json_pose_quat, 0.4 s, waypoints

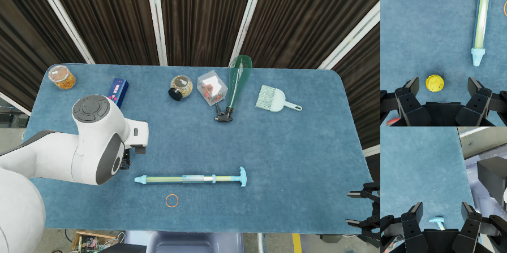R 288 -425 232, 6 25 -97, -97 24 0, 60. L 410 223 119, 1 3 -100, -99 -14 -1, 75. Camera 240 13 813, 38 2 -93, 9 -100 2
{"right": {"position": [0.288, -0.425, 0.232], "rotation": [0.102, -0.610, 0.782, 0.079], "gripper": 0.060}, "left": {"position": [0.410, 0.223, 0.119], "rotation": [0.015, -0.753, 0.657, 0.007], "gripper": 0.075}}

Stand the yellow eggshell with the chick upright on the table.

{"right": {"rotation": [0.102, -0.609, 0.782, 0.080]}, "left": {"position": [0.428, 0.276, 0.098], "rotation": [0.000, -0.743, 0.670, 0.001]}}
